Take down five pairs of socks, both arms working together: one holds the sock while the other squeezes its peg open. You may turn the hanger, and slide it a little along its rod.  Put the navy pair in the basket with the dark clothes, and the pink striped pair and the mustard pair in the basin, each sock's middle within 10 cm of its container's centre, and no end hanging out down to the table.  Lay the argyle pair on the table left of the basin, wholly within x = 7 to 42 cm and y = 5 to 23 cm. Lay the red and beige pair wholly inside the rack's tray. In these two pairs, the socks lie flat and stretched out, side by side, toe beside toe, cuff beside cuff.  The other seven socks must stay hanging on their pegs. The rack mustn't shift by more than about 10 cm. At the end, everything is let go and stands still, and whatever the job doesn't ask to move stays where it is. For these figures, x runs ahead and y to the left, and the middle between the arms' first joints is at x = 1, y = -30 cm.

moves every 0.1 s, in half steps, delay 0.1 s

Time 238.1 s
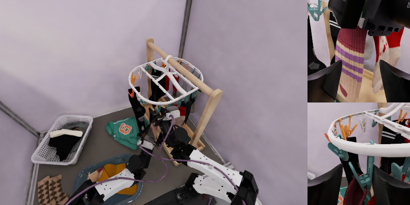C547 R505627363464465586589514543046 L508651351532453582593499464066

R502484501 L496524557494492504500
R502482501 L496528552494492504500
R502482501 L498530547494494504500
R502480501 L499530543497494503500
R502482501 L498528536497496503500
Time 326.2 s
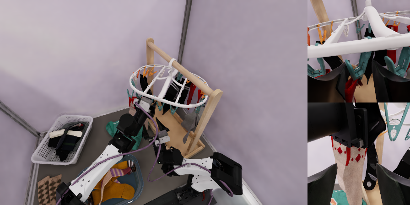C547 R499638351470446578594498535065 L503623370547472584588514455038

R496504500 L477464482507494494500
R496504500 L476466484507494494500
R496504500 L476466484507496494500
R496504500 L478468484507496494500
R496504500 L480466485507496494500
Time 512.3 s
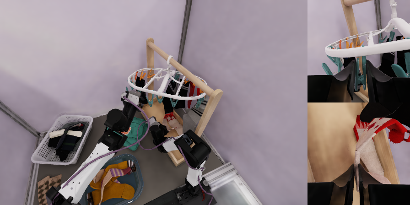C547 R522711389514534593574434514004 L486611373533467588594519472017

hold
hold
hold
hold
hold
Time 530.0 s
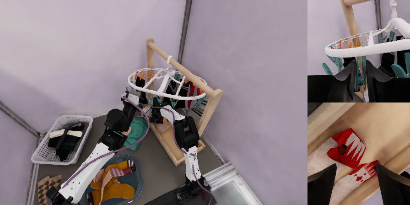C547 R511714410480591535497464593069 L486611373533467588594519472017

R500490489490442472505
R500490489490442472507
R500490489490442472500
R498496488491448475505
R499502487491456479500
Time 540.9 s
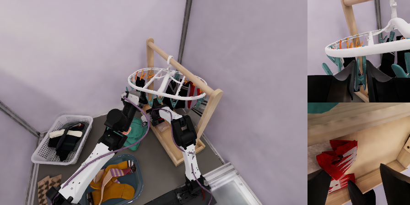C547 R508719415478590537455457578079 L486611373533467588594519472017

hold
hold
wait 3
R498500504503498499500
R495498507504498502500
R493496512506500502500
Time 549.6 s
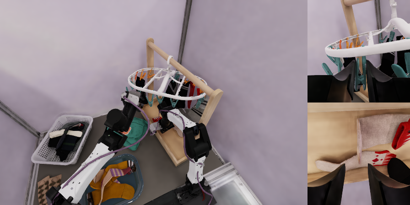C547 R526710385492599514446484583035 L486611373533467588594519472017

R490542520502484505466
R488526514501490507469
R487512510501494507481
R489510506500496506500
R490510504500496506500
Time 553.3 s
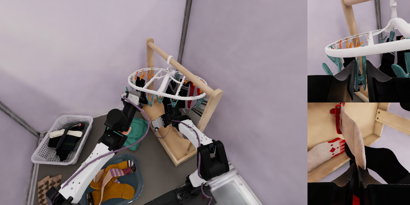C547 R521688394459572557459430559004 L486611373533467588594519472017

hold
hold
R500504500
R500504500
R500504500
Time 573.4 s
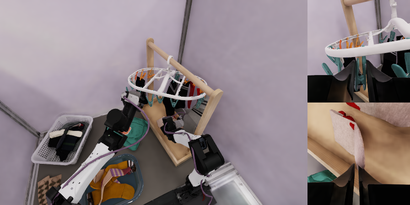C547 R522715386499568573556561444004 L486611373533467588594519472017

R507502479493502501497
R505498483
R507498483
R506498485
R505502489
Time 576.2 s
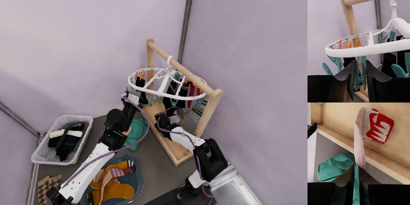C547 R510697385498565576558563448004 L486611373533467588594519472017

R449448561513498501497
R456470564510494496497
R461474562512488492497
R476470546513476484497
R487464536514464476497
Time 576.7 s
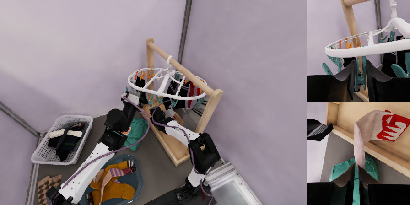C547 R503694393497562578562563453004 L486611373533467588594519472017

R492462525512456470497
R498464525513452469497
R498462525512448466497
R497466523512446466497
R496464520513446464497
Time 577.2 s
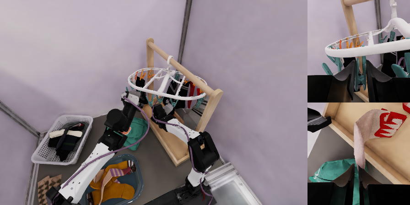C547 R505692396489562578582550471004 L486611373533467588594519472017

R499468519511446463497
R499472517511446463497
R501472518509446463497
R502478516509446463497
R501480513507444462497
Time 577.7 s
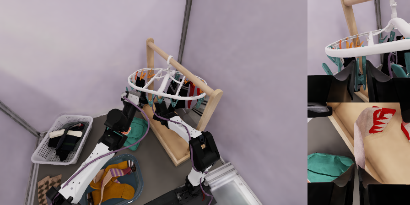C547 R507690397481563575595532497004 L486611373533467588594519472017

R502480512507444462497
R503478514507444462497
R503478514509446463497
R503478514509446463497
R500480515511446463497
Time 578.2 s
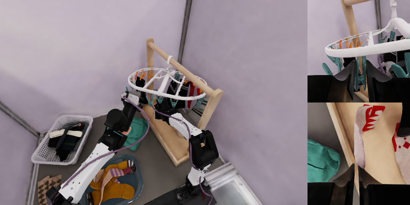C547 R510690398474567570596511525004 L486611373533467588594519472017

R499482519514448462497
R494482526518448462497
R490482528522450464497
R486480533524450462497
R483478536526450463497
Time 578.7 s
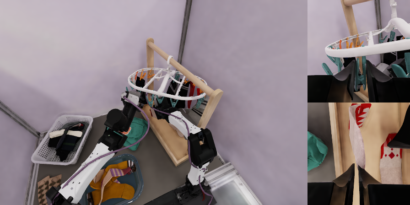C547 R511691400472570566587490547004 L486611373533467588594519472017

R479474539527450466497
R478470543529450467497
R475468544531450467497
R473468545533450468497
R471468544533450468497
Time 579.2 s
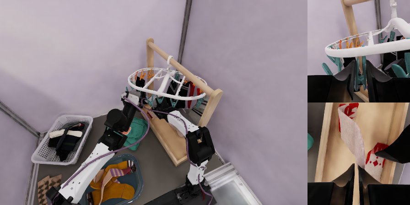C547 R512692404472570565566465566004 L486611373533467588594519472017

R469468543533448468497
R465470542531448467497
R464472539531448467497
R464472539531448467497
R464470539531448467497
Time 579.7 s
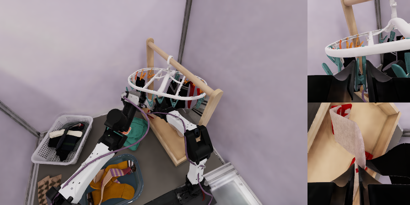C547 R511693408470569566538445575004 L486611373533467588594519472017

R464470539531448467497
R464474539529448467497
R464474539529446467497
R464474539528446468497
R466476534529450473497
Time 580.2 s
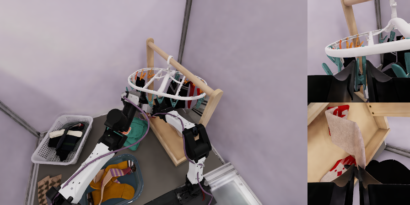C547 R510693411468569565508434575004 L486611373533467588594519472017

R471480527531456478497
R481500505527468492497
R491530481522478505497
R499544461517486516497
R502524464522490526497
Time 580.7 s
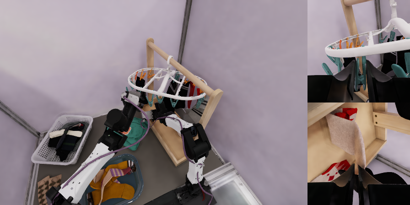C547 R509702409464566565486427567004 L486611373533467588594519472017

R502528460514494534497
R500544454506494537497
R492544462498496532497
R488556456489494532497
R486564451481492531497
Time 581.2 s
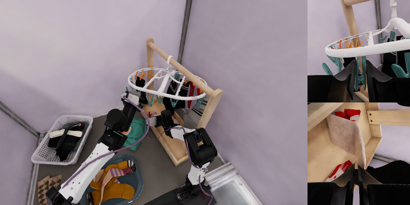C547 R512703405455549575499416555004 L486611373533467588594519472017

R486574444478492532497
R482572445473490528497
R480576444470488526497
R480580444468488524497
R479586441467486523497
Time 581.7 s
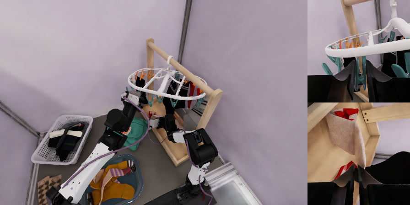C547 R515704403451539578513415551004 L486611373533467588594519472017

R476588442466486520497
R474590444464484520497
R472592443462484519497
R470594442462482519497
R467592443462482514497
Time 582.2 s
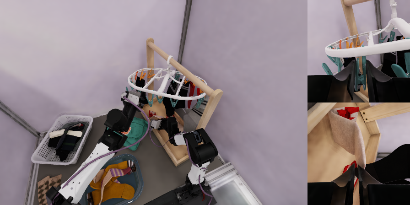C547 R516705402448533579523416549004 L486611373533467588594519472017

R467590445463480511497
R473564461472484506497
R475520481489488506497
R479506489493490506497
R478506491493492506497
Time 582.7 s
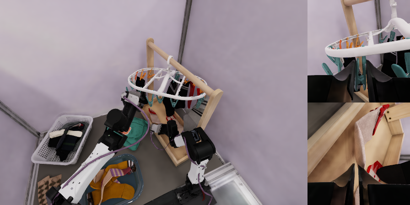C547 R514716396443542571522425562004 L486611373533467588594519472017

R482506492496492505497
R483506493496494505497
R487504495497496503497
R493504497
R494506498
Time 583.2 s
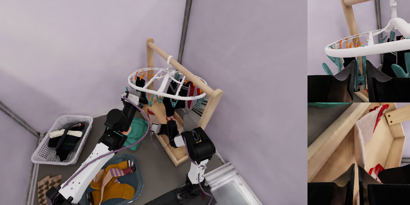C547 R513716395441542569522426564004 L486611373533467588594519472017

R494504498
R494504498
R494504498
R494504498
R494504498
R495504496
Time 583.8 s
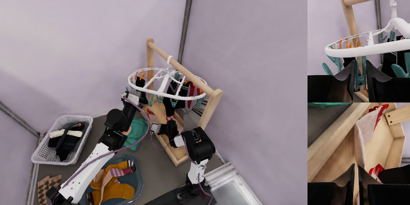C547 R513716395441542569522426564004 L486611373533467588594519472017

R497504497
R497504497
R499500497495506513497
R501494498491514527497
R503490499488520538497
R507486499486526544497
R513482499486530548497
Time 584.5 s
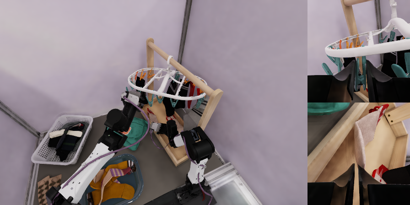C547 R511716395439538570535434566004 L486611373533467588594519472017

R519478501488532549497
R526474504492538551497
R531470509494540550497
R535466510494544550497
R538460514497548549497
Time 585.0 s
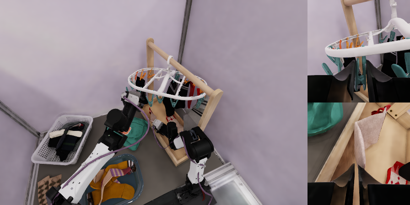C547 R509715392438530573559457568004 L486611373533467588594519472017

R541458515497550549497
R543454516499552549497
R547456517501552550497
R549456518501552550497
R551458517501552550497
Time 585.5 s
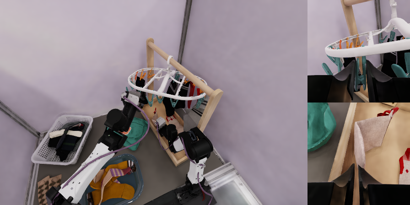C547 R510714391445524580579483559004 L486611373533467588594519472017

R552462515499552549497
R554466511496552550497
R554470510493552549497
R556474506491552548497
R555478503489552547497
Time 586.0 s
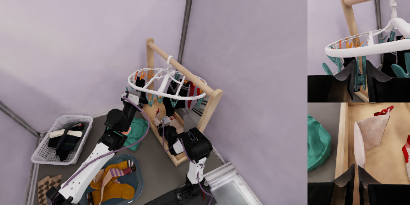C547 R511712391455517588590511543004 L486611373533467588594519472017

R555480499483552545497
R552480495480552544497
R551478497479554541497
R551476497480556537497
R552478500479558535497
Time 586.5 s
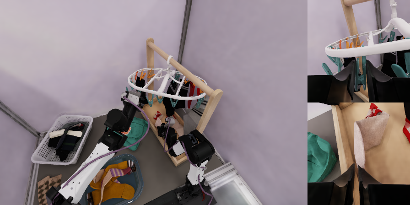C547 R512711388467521592590537524004 L486611373533467588594519472017

R551482502477558534497
R551486502474556532497
R549490503472556532497
R551500502466552529497
R552506500463548526497
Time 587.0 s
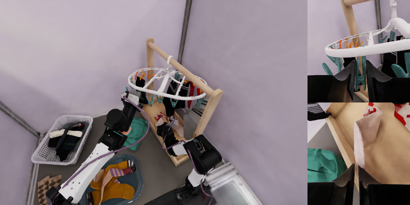C547 R513708387484532593580560493004 L486611373533467588594519472017

R555514499458544524497
R556522495454540522497
R560530492450538520497
R561534489449536518497
R559522494460532514497
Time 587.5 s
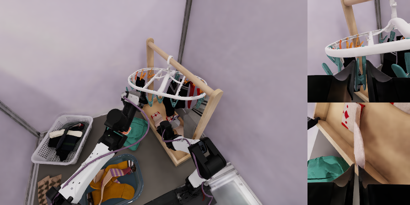C547 R515713384490557582566565462004 L486611373533467588594519472017

R553502509475528513497
R548494516483524510497
R546494519488522508497
R542490524494520504497
R538482529502516501497
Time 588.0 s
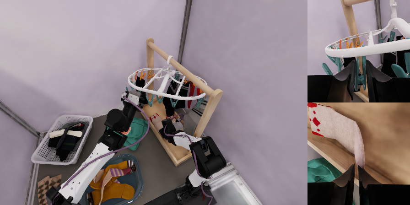C547 R518717380491572568556561443004 L486611373533467588594519472017

R537478531508514497497
R536476532511514494497
R536476532513512495497
R536476532514512493497
R534476532514512493497
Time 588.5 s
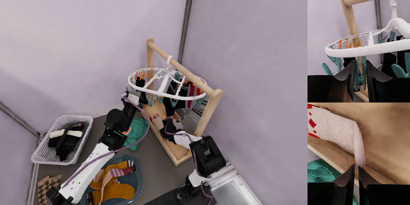C547 R519718381492574567553560440004 L486611373533467588594519472017

R525476528514508493497
R515476521513506495497
R508480516510502496497
R501482513509502499497
R499484508506500500497
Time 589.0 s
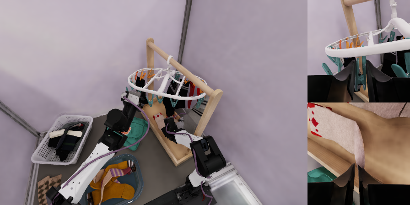C547 R523716383497572569553560440004 L486611373533467588594519472017

R498486506
R497492501
R498496499
hold
R499504497
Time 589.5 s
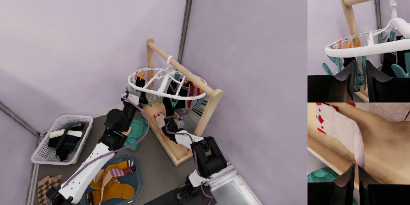C547 R523714384497570571553562442004 L486611373533467588594519472017

R499504497
R499504497
R499504497
R499504497
R499504497
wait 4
R494492498498500504497
R493480497498498506497
R490468498496498509497
R486458496497498512497
R486458498498498510497
R483464495498498510497
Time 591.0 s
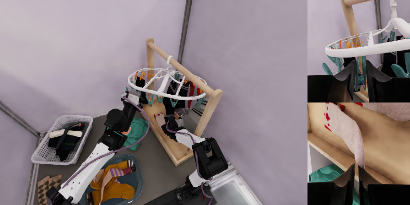C547 R521709385494569572552564443004 L486611373533467588594519472017

R483468495497498507497
R481470494499498508497
R478466495500498506497
R478464495501498507497
R475464498502498505497
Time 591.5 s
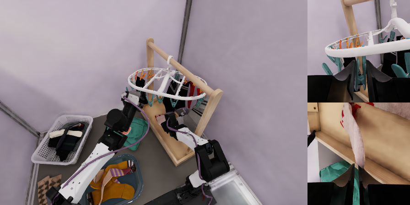C547 R520703387492568573550566444004 L486611373533467588594519472017

R470464498504496506497
R469466502504496506497
R470466505506496507497
R471466507506498507497
R468466508508496508497
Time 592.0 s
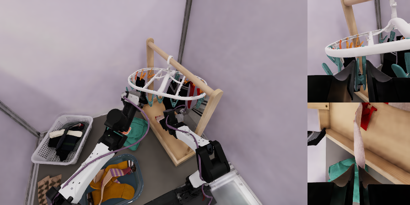C547 R517697389489564576549570448004 L486611373533467588594519472017

R474476504504498506497
R482486501
R486494498
R486498496
R486498496
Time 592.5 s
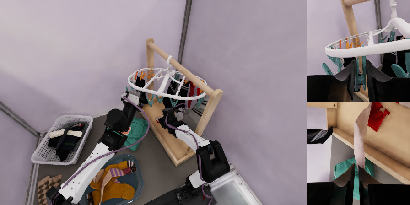C547 R515694390488563577549571450004 L486611373533467588594519472017

R486498496
R488498497
R494502498
R501504498
R503506499
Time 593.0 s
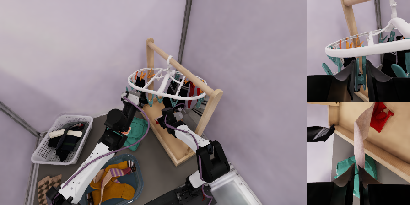C547 R513693389487562577548572450004 L486611373533467588594519472017

R503506499
R503504499
R503504499
R502504501
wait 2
R488492519503500499497
R474482537
R461472551504498500497
R455468555506498502497
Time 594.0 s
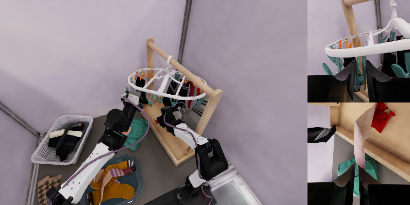C547 R511692392487562577548572450004 L486611373533467588594519472017

R461472553506498502497
R463478552506500502497
R465486553506500500497
R468492552506498500497
R472488536506498500497
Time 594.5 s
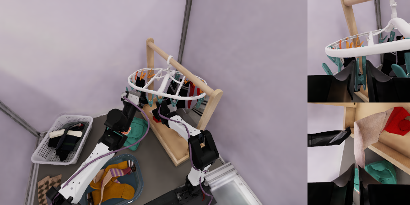C547 R503688404484559579547575453004 L486611373533467588594519472017

R476480522509498499497
R477466503510498498497
R477458493510498496497
R479456487511500494497
R485454483509500493497
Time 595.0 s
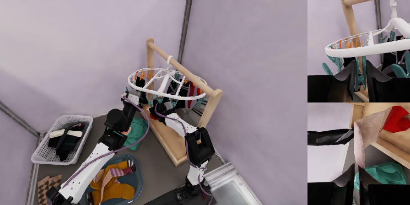C547 R498685406483557580549575456004 L486611373533467588594519472017

R491448481512500492497
R491438479514500493497
R496434479515500491497
R495432481515496489497
R506444485517486479497
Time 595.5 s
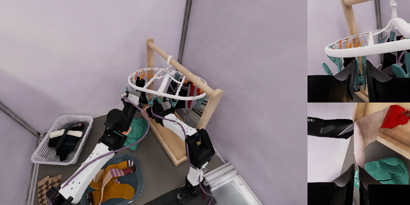C547 R494681402485556582552574459004 L486611373533467588594519472017

R516460487519476471497
R524472488518468462497
R524480488518464458497
R523488486518460456497
R523494486517458455497
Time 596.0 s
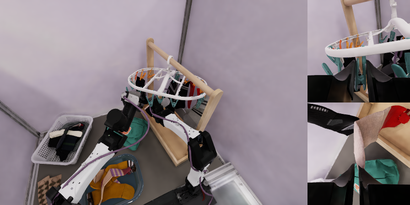C547 R495677400482553583571565474004 L486611373533467588594519472017

R525496487517456455497
R524496488517456455497
R522498488517454455497
R523498486517454455497
R523498486517454455497
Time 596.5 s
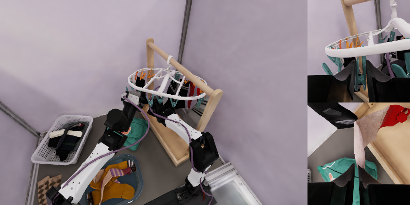C547 R498677399477553581589545496004 L486611373533467588594519472017

R523498486516454457497
R523498486516454457497
R524500484516454457497
R525504482515454454497
R524504480515454454497
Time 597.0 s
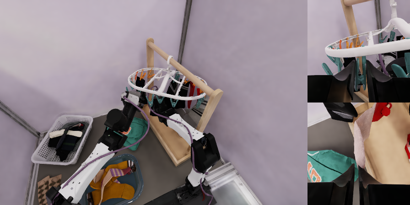C547 R501677398471554579595521521004 L486611373533467588594519472017

R525504482515454454497
R525502487515456454497
R525498493517456455497
R523496497519458454497
R521490502521458455497
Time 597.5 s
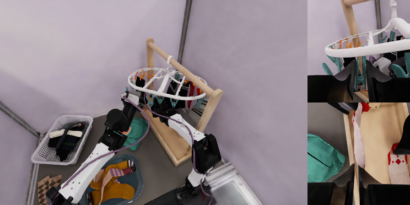C547 R503678398468556576591496541004 L486611373533467588594519472017

R519486506523458455497
R518484508522456457497
R520482510524456458497
R517480511524456458497
R514476512524456458497
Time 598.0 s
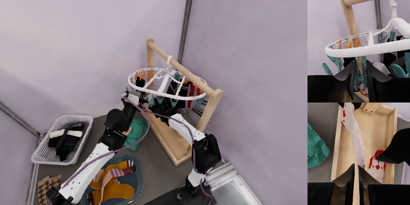C547 R506678399466558574573466560004 L486611373533467588594519472017

R512476512524456458497
R514474514524456458497
R513472516526458459497
R513472516526458459497
R510470517525456461497
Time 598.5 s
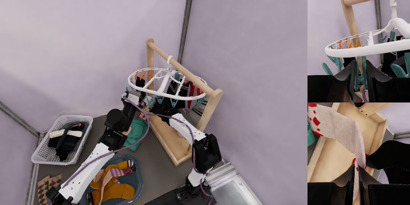C547 R508677401465560572549446569004 L486611373533467588594519472017

R510470517525456461497
R512470518525456461497
R510470517525456461497
R508470516526456459497
R508472516526456459497
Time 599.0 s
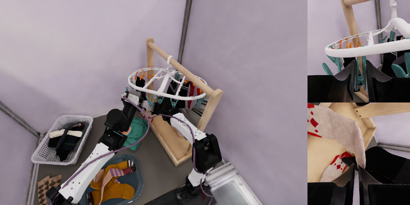C547 R510675403463561570514429569004 L486611373533467588594519472017

R513474516524458458497
R517476516525458456497
R521476517523460455497
R527480518524460452497
R534484516521474459497
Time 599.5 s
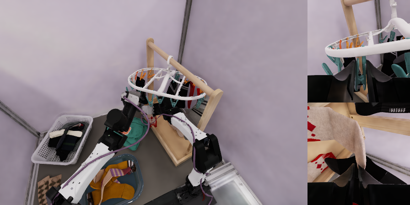C547 R508673404456560567486422561004 L486611373533467588594519472017

R541490517516486468497
R543494516513496475497
R546494515511502479497
R541494515509504484497
R525494508506502492497
